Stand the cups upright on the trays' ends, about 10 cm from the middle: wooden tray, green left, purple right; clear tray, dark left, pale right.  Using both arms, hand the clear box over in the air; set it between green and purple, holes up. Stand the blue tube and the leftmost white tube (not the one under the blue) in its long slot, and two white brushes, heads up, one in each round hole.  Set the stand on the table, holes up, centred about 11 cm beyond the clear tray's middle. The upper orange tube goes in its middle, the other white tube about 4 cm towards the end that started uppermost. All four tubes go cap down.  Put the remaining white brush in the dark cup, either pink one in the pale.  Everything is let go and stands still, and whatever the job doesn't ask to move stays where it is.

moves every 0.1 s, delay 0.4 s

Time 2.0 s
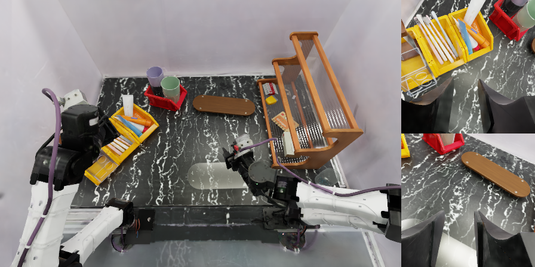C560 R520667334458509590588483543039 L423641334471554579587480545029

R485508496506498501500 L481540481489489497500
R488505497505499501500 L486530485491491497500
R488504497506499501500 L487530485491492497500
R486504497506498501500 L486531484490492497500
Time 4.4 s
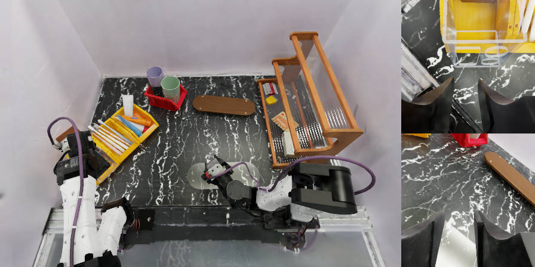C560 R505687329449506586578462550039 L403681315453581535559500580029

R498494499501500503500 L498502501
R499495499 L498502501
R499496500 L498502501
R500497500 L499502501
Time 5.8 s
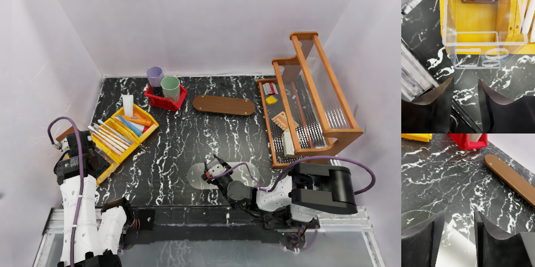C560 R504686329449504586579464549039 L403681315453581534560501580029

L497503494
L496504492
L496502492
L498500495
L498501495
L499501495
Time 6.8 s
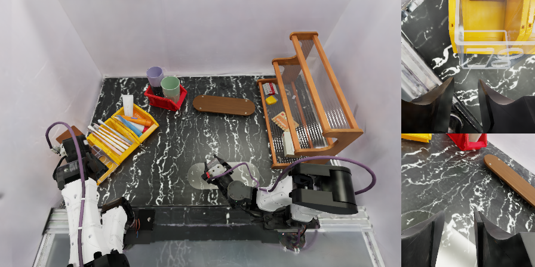C560 R504685329449504586579464549039 L401684312452581533559502581029

hold
hold
hold
hold
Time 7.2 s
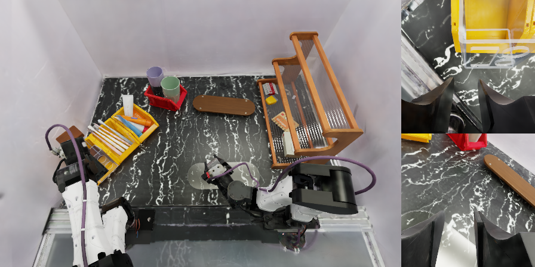C560 R504685329449504586579464549039 L400684311453582533560502580029

hold
hold
L495508503
L490516506
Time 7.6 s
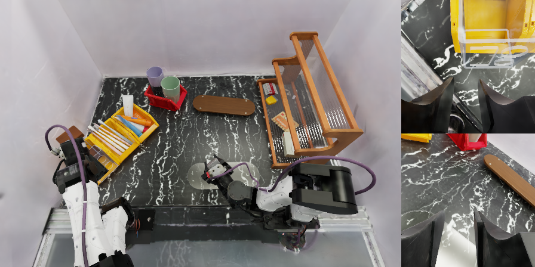C560 R504685329449504586579464549039 L401684311453581534560501580029

L486523509
L485524513
L486518515
L488513515501503502500
L491505512502502502500
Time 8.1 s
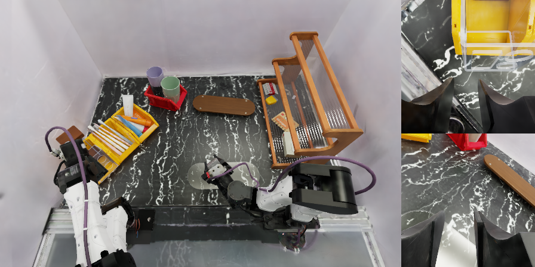C560 R504685329449504586579464549039 L398689311453582532558502581029

L494501508502502502500
L497499505
L499500503
hold
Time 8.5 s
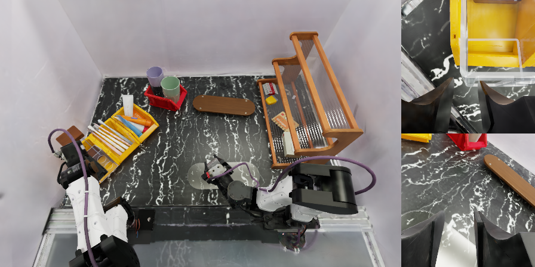C560 R504685329449504586579464549039 L395694314453582533559502580029

hold
L500501501500501500471
L500500501500500500471
L501500501500500500483
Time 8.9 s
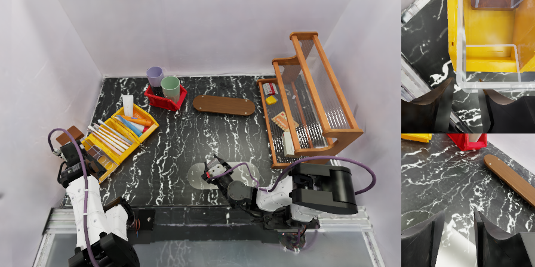C560 R504685329449504586579464549039 L394693315452581534560502580029

L501500501500500499491
L501500500500500499491
L500500500500500499491
L503492499
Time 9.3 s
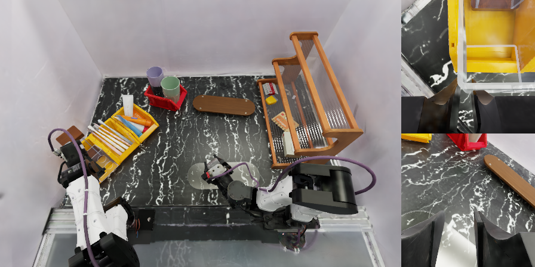C560 R504685329449504586579464549039 L394693315452581534560502580010

L504483498
L507475496
L509468494
L511462493
L513459491
L517458489
L520458487500498499491
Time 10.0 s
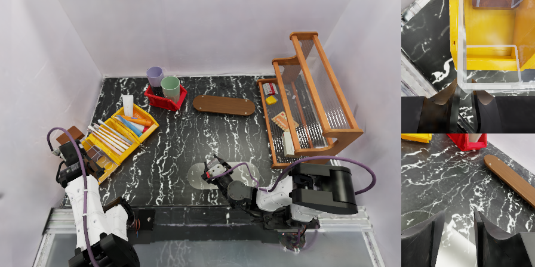C560 R504685329449504586579464549039 L396689313453582533560503580010

L529469491498500495491
L536478495496501492491
L542492500494501488491
L544499502493501487491
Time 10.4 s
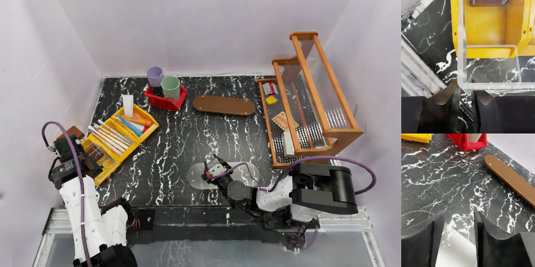C560 R504685329449504586579464549039 L401678312455581537564501577010

L534500502495498489491
L533498504496497489491
L536497507497498488491
L542497511497500487491
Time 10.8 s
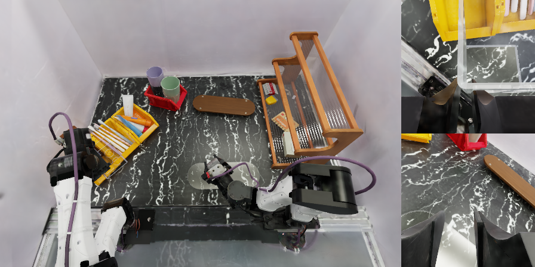C560 R504685329449504586579464549039 L413676313466587536571499571010

L547499512496502485491
L547499512496502484491
L548498513496502484491
L536495511499501487491
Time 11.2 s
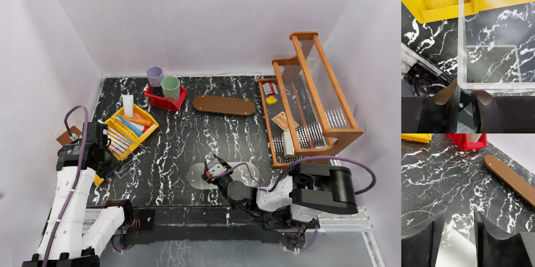C560 R504685329449504586579464549039 L425678316478593530575496566010

L538494513500501487491
L541495515500502486491
L549495517499504484491
L539494515499503487491
